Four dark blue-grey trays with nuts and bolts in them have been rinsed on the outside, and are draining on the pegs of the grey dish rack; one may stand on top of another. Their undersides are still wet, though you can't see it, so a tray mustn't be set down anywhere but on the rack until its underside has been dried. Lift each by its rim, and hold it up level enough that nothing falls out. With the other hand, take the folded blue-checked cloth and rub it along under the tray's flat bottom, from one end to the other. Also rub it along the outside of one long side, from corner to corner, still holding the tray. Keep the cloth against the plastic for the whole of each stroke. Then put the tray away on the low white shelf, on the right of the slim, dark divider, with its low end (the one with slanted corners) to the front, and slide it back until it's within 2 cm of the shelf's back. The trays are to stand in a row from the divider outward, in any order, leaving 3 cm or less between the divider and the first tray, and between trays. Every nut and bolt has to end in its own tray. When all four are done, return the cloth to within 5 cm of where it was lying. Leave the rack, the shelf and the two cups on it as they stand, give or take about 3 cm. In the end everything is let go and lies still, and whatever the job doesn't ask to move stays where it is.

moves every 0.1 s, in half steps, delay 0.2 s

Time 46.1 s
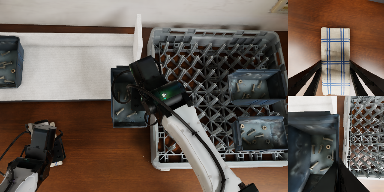C570 R517689312494593537599502510003 L443729283490591540597499526061

R413456503507416508498 L541440510544568505490
R416466502506418506498 L546444506543574503490
R427468502507432508498 L549444507544578499490
R438466503509446510498 L552444506545580496490
R454466502509464510498 L560442504545582490490
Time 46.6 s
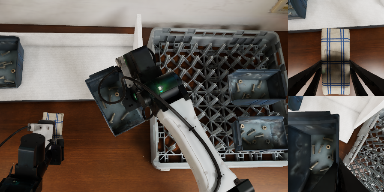C570 R506685312477593530585504552003 L448716287510574567599497489061

R465470503509476510498 L566442502545584483490
R470472503507482510498 L569438499543584478490
R472472505507486508498 L572444494540586474490
R474474504507488508498 L566452489532574475490
R474474504507490508498 L556448492529560478490
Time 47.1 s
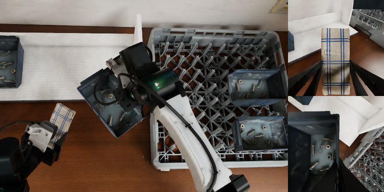C570 R503684312473592528578504562003 L456707290552550570582496443061

R478478503505492509498 L539446498524540484490
R484484503504494507498 L526454502518526490490
R492492502 L516466503513516494490
L508472506510510497490
L504474507508506499490
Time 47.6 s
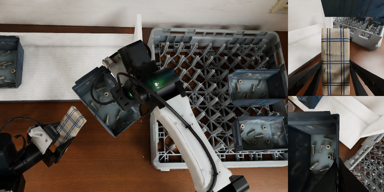C570 R500681312468590529575506565003 L461704289568539562569494428061

L503474510508504499490
L502480508506504500490
L503488501
L502492499
L500494500
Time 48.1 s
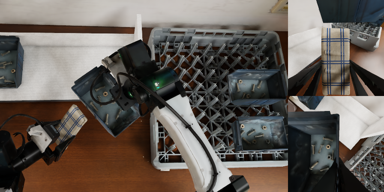C570 R500681312468590529575506566003 L461702290570537561567497426061

L500494500
L499496503
hold
hold
hold
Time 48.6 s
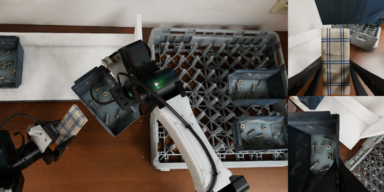C570 R500681312468590529575506566003 L461701290570537561567498425061

L506504525
L515506552
L524516581497496499490
L534526592493494498490
L535524590489494497490
R501502497 L535510588491492499490
R500504494 L525478565497494499490
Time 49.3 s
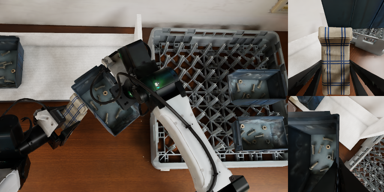C570 R500680313468590530576505565003 L466703306570537561566498425061

R503504495 L515460541499494498490
R503504497 L506462517496494499490
R503504497 L503464503496496499490
R501504497 L505468503
R502504499 L506478504
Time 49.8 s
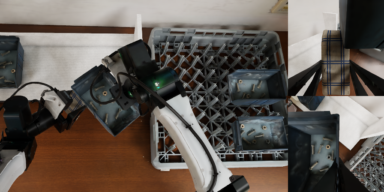C570 R500680313467590530575506565003 L468697312569538561567496426061

R502504499 L517490488
R502504499 L530490476
R501504497 L547492456
R502504499 L558494439
R504504499 L561494434
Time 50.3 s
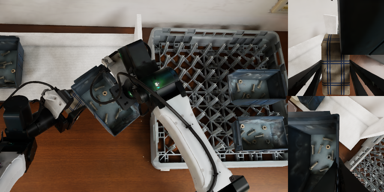C570 R500680313467590529575506565003 L470696310568538562568498427061

R504504499 L559494435
L558494437
L556492438
L554492439
L554490439
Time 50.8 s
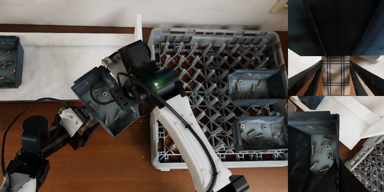C570 R500681312467590529575507565003 L482696297569539561567497426061

R501496502 L552490441503496497490
R501496502 L551490442503494497490
R501496502 L545492450503494497490
R501496502 L536492457503494497490
R498496501 L512512465503494497490
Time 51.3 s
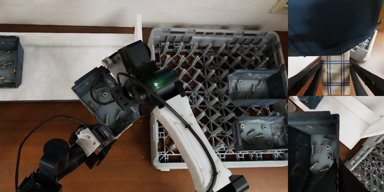C570 R500681312468590529575506565003 L494696284570539560566497425061

R498496501 L490530468503494497490
R499496503 L454528441501494497490
R498496501 L426524413
R498496501 L426480414
R498496501 L441440433
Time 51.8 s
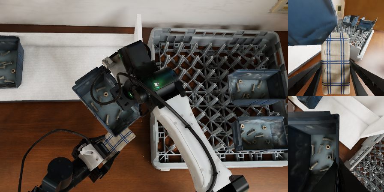C570 R500681312469590529576505565003 L490698273569538562567498426061

R497496499 L481422473
R498496501 L513412508508502498490
R498496501 L536452533
R497496499 L541506537
R497496499 L537538536495496504490
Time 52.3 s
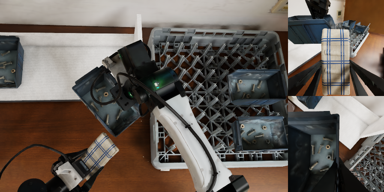C570 R500681312469590529576505565003 L485682267570534563567499426061

R497496499 L530538534494494502490
R497496499 L516524524496494501490
R498496501 L506518513494494502490
R495496497 L490510520496494501490
R495496497 L477506533498494501490
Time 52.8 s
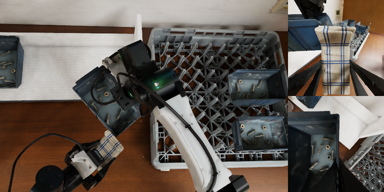C570 R501681313469590530575504566003 L491688273571536561566498425061

R495496497 L463504550
R496496499 L457496556
R497496499 L458492558
R497496499 L460490559
L460490559
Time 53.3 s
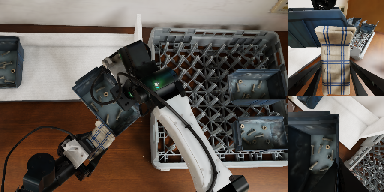C570 R500681313469590530575504566003 L483689281568538563569497428061

R497500497 L458490560
R496502495 L456490560
R496502495 L456492560
R496502495 L457494562
R494502496 L457496562
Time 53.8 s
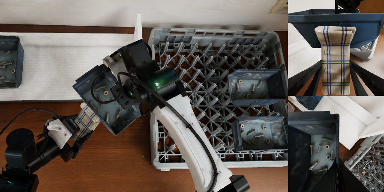C570 R501681313469590531576505564003 L473688293569537563568496427061

R494502494 L455498563
R492502494 L454498561
R492502494 L459500555
R494502494 L465502549
R494502496 L466504519
